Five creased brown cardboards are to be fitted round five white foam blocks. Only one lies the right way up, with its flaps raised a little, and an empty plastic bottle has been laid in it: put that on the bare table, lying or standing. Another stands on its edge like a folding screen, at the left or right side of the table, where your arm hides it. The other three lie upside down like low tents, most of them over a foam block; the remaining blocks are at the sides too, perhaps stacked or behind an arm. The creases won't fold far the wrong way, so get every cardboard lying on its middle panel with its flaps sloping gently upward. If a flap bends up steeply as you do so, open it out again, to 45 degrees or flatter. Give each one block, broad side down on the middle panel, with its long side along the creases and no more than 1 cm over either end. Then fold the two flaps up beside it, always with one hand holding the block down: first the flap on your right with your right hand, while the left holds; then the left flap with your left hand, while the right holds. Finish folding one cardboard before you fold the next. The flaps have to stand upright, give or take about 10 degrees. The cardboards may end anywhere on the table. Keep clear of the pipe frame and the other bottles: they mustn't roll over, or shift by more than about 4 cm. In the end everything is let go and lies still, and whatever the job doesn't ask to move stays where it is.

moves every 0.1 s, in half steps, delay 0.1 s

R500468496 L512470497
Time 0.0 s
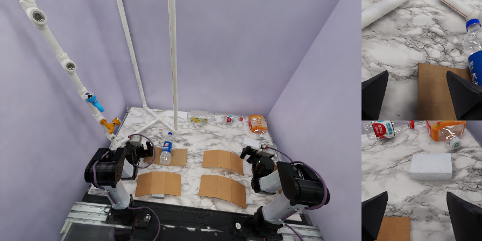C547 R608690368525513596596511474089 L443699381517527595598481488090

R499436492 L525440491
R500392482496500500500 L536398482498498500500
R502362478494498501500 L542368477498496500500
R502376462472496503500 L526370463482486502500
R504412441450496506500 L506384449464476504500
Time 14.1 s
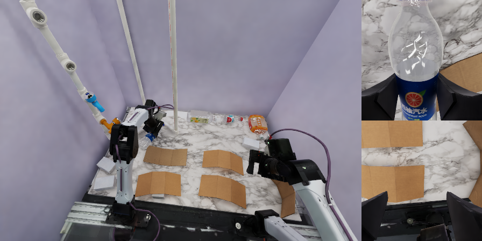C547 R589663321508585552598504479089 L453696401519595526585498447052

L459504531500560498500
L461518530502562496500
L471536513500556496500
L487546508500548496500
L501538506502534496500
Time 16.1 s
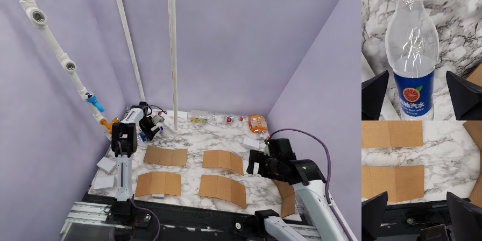C547 R589663321508585552598504479089 L445704406529594516555497417088

L497422488
L498448484
L498466484
L499468490
L500468496
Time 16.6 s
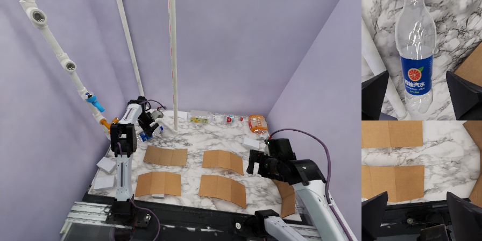C547 R589663321508585552598504479089 L445696406529594515555496417088

L500468500
L500468502
L500472504
L500480502
L500484500
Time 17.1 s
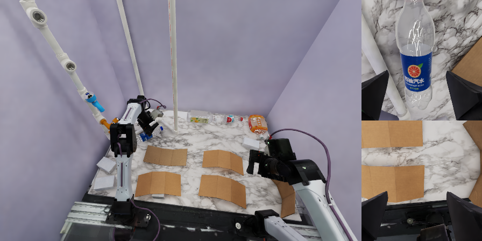C547 R589663321508585552598504479089 L445694406530594515555495417088

L500486502
L500486502
L500488504
L500494502
hold
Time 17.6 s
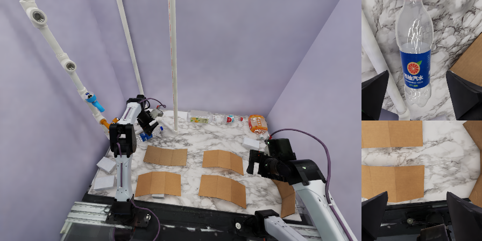C547 R589663321508585552598504479089 L445692406530594515555496417088

hold
L500504502
L500506502
L500504502
L500504502
L500504502
L500504502
L500504502
L500504502
L500504502
L504496479505502506500
L509488459507504509500
L514478430512504515500
L516462424518506520500
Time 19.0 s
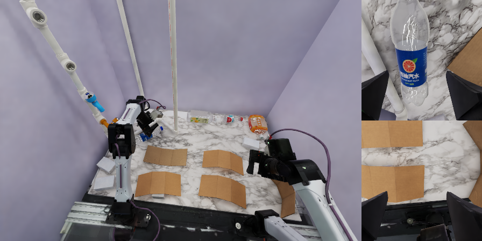C547 R589663321508585552598504479089 L445693401530594515555496417088

L519460432525506523500
L519468434525506525500
L513482432523504526500
L510492424519502526500
L504498445514498521500
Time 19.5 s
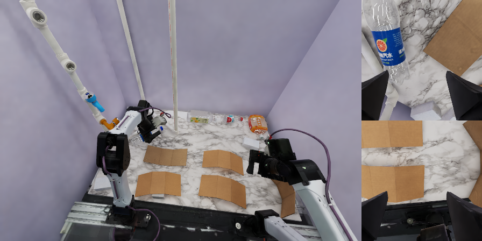C547 R589663321508585552598504479089 L449684385521594525549512414088

L504496445517498522491
L505498441517498522491
L509504418517498526493
L505502437512498521500
L503500439516496520495
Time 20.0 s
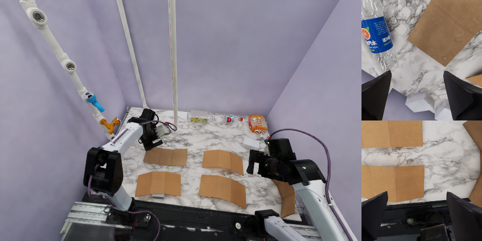C547 R589663321508585552598504479089 L453681371513593534542526413080

L499504440517494522495
L501516417515494526500
L503512433513496523500
L499508438517494522494
L495514436517492524494
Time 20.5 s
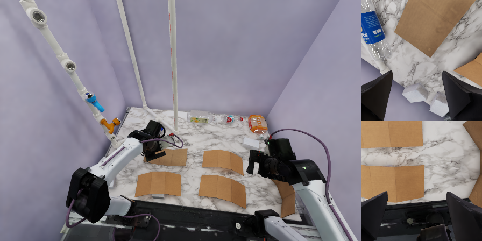C547 R589663321508585552598504479089 L457678358507590543535538414075

L497520418517492526495
L495518434515492523500
L489516435515488525500
L484522429515486526500
L486530411516488532500
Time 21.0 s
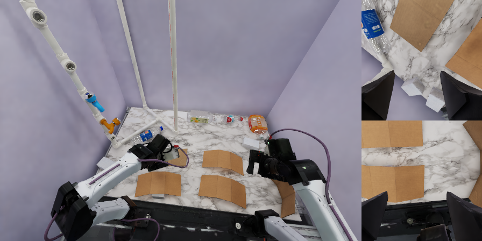C547 R589663321508585552598504479089 L461678346503585552528549418070

L478526430513488527500
L471522435517484528500
L471522435521484528500
L476524426522488532500
L477528422524488532500
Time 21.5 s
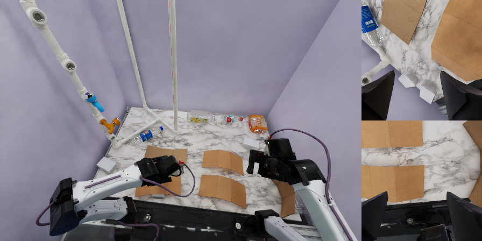C547 R589663321508585552598504479089 L465681331498582558520557420070

L472528427528484533500
L467522441527484529500
L468520445529486527500
L467514453531486525500
L471512457533490525500
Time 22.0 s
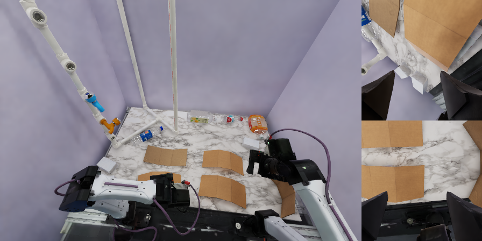C547 R589663321508585552598504479089 L468686315489577562512563424070

L474508467530494521500
L477500478530494515500
L480496486528494513500
L483494490524498513500
L487492493522498514500
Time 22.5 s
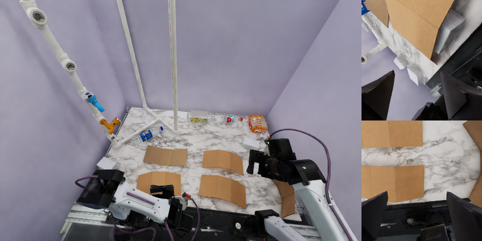C547 R589663321508585552598504479089 L467690306482571568508570429070

L489490493519500512500
L491490493517500512500
L489490493517502512500
L487490495518502514500
L486488500515502512500
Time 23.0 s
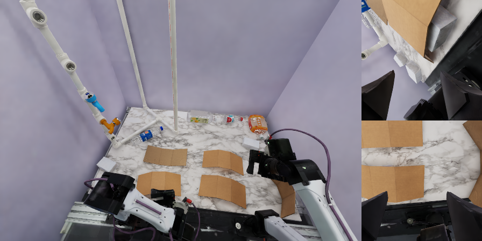C547 R589663321508585552598504479089 L468692303481568571507573432070

L485486506515500512500
L485484510513500513500
L485482512513502513500
L485482512513502513500
L485482512513502513500
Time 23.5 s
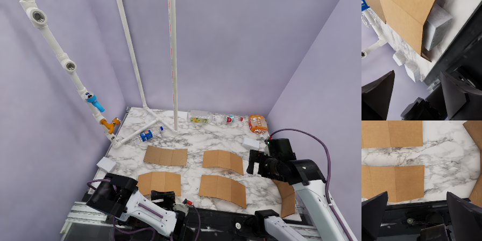C547 R589663321508585552598504479089 L468692301480567571508574433070

L487484511513504513500
L493486511511504509500
L497490510508504503500
L501492508506504501500
L503496506
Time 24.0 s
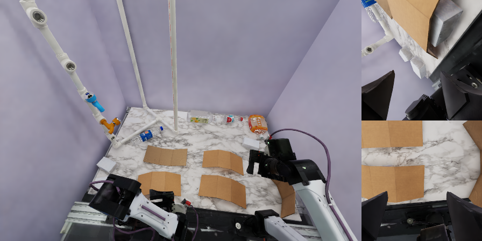C547 R589663321508585552598504479089 L466690302477562575503577436070

hold
hold
hold
hold
hold
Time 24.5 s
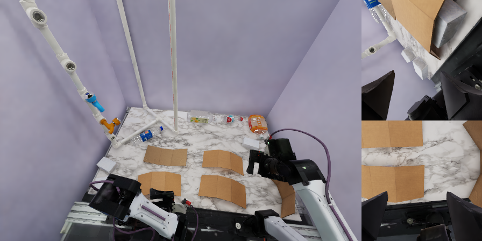C547 R589663321508585552598504479089 L466690303478561576502578438070

L497520506
L496536515
L493558527
L490576535
L493574543
L501566546498502496500
L508546549497504492500
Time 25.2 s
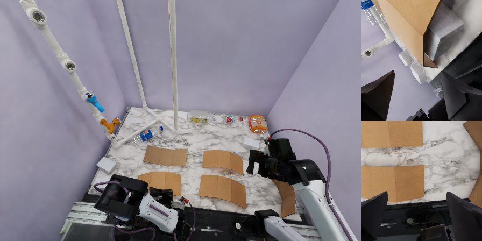C547 R589663321508585552598504479089 L464698308475560576501579438070

L510530555497506494500
L508518555498506496500
L510510557499508494500
L511498545505508493492
L510492535512508497492
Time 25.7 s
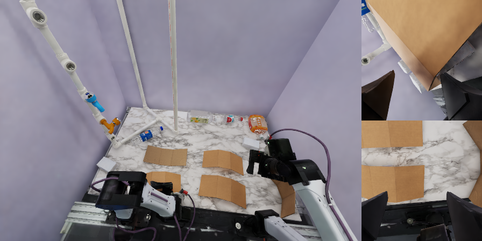C547 R589663321508585552598504479089 L464702317475561575503578437069

L509476523526508497482
L504462520536504498487
L501448526538502498477
L500436532536500498485
L505434544528500495476
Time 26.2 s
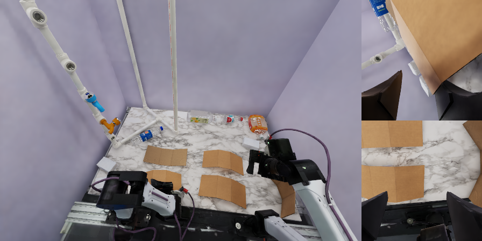C547 R589663321508585552598504479089 L464697321477550583499586449042

L506434550519500494485
L503448548511500493478
L506462540508502497487
L511478525504506500491
L514490517504504498495
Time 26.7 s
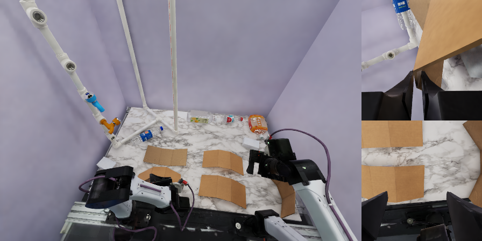C547 R589663321508585552598504479089 L463688328476543587501590456012

L515492512504504496495
L513488511503502492491
L511484511503500492500
L513480509503500490500
L513478509503500490500
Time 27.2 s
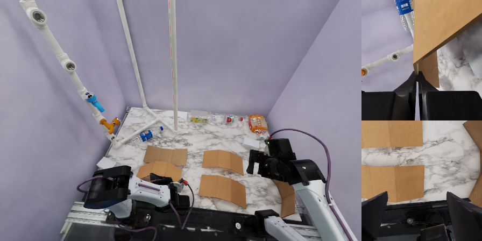C547 R589663321508585552598504479089 L463687329477542588498590456003

L511482507503500492500
L507486507503500494499
L505490508
L505490508
L505490508504500496499
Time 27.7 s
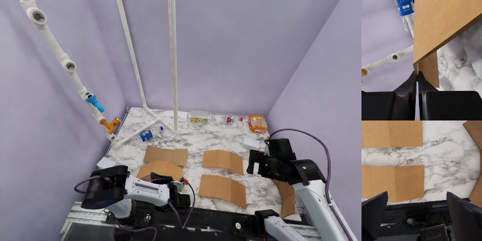C547 R589663321508585552598504479089 L464685329478543588499590456003

L505490508503498494499
L507492505503500494499
L506496503
L504498502
L504502502
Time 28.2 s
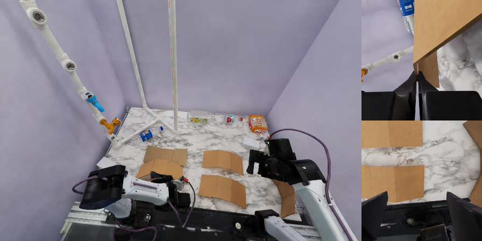C547 R589663321508585552598504479089 L464684330478542588501590457003

L504502500
L504504500
hold
hold
hold
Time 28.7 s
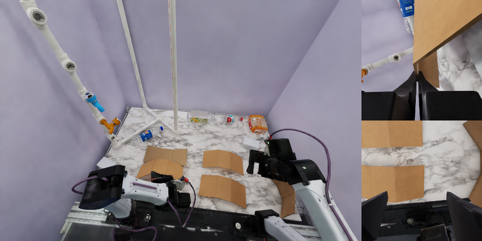C547 R589663321508585552598504479089 L465684330479542588501591458003

hold
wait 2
L509482507497494492499
L520464514496490482499
L533440526494482468499
L538426530492480461499
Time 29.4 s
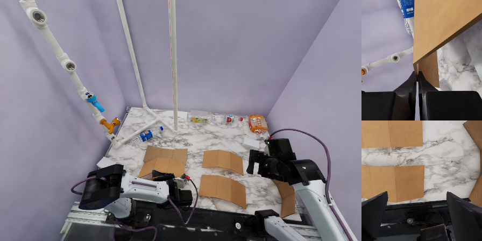C547 R589663321508585552598504479089 L467681332479543588509591458003

L538428530487478459499
L537438528483480460499
L537450524480480462499
L539458524477480460499
L543466523477480458499
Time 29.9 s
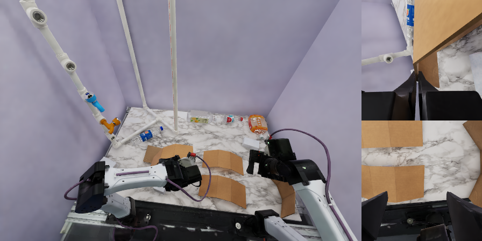C547 R589663321508585552598504479089 L476665340480550585542582462003

L547476523479480456499
L549486523479480456499
L551490521479480452499
L553494522478478450499
L555496522480478448499
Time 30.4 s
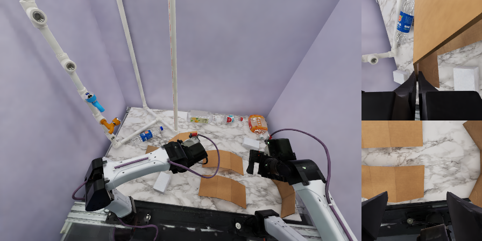C547 R589663321508585552598504479089 L485656347484559579567565465003

L559502524480478448499
L561506523480478446499
L563510523482478444499
L565512523481478442499
L569514524483478441499
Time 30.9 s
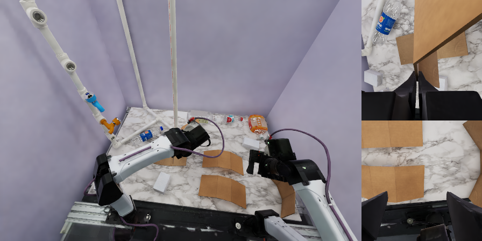C547 R589663321508585552598504479089 L492654354491568573587541473003

L576514530485478437499
L582516533487478435499
L582518535487478435499
L587518537488478433499
L589518538488478433499
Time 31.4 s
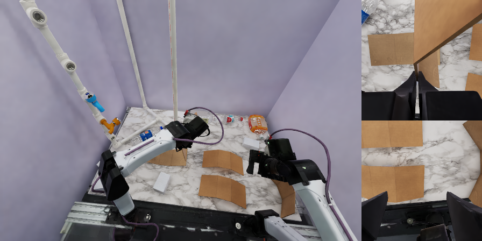C547 R589663321508585552598504479089 L500656359500573568598513486003

L589520538490476433499
L589522540490476431499
L589526540490478431499
L587532541490478433499
L585544537489478435499
